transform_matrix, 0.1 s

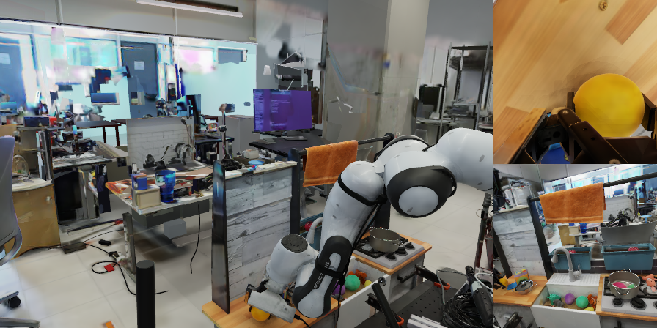R 632 325 138, 44 0 -90, 66 68 32, 62. Camera -146 912 860, 80 -55 -23, -57 -82 0
matrix: -0.610 0.659 0.440 0.632 0.733 0.680 -0.002 0.325 -0.300 0.321 -0.898 0.138; gripper: 0.062

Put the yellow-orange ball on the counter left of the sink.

matrix: -0.611 0.660 0.437 0.630 0.733 0.680 -0.003 0.325 -0.299 0.318 -0.900 0.139; gripper: 0.027
